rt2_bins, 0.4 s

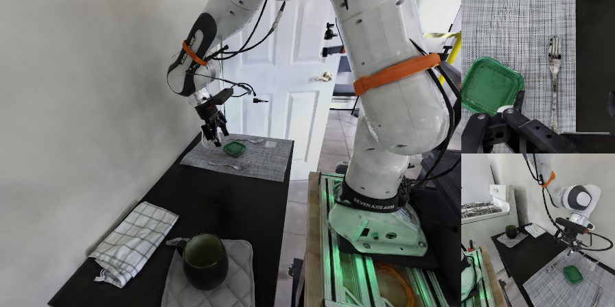R 457 -221 124, -41 1 -91, 2 100 0, 83. Camera 176 502 556, 28 -80 -54, -95 -30 -4

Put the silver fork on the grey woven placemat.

1 128 128 128 128 128 128 0
